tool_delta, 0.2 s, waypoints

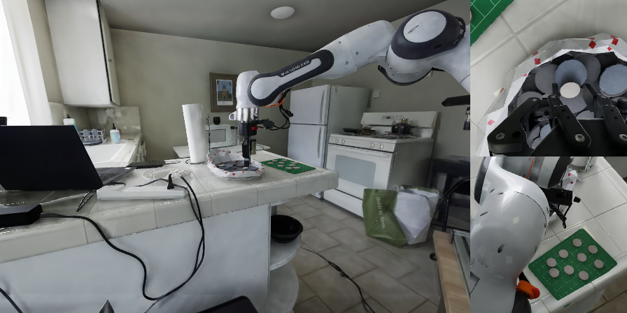R 46 197 782, -1 100 -1, -17 -1 -98, 38. Camera 237, 0 21 98, 100 2 0

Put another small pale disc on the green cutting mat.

R499502500502501499499
